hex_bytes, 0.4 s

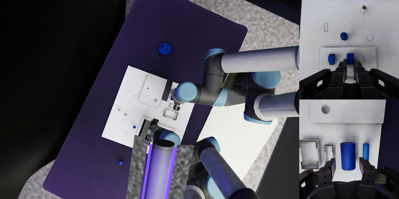R 138 1269 111, 0 100 0, 30 0 95, 42. L -13 1299 -41, -33 93 13, 35 -1 94, 11. Camera 1343, 0 100 8, 100 0 0

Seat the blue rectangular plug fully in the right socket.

8008008008008008008147FC802810800800800FFF
